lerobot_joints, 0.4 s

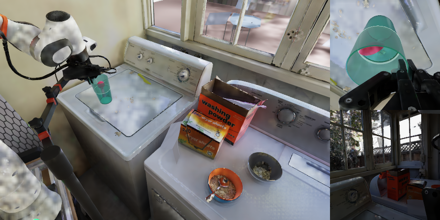R joints 24 -17 20 -148 25 149 -47, 351 357 203, 14 32 -94, -95 32 -4, 5. Camera 235 -459 685, 41 62 -67, 83 -56 0
{"j1.pos": 24.5, "j2.pos": -17.3, "j3.pos": 19.6, "j4.pos": -147.5, "j5.pos": 24.9, "j6.pos": 148.6, "j7.pos": -47.0, "grip.pos": 5}

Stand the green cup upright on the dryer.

{"j1.pos": 19.2, "j2.pos": -25.3, "j3.pos": 17.5, "j4.pos": -152.0, "j5.pos": 22.2, "j6.pos": 146.3, "j7.pos": -39.0, "grip.pos": 0}
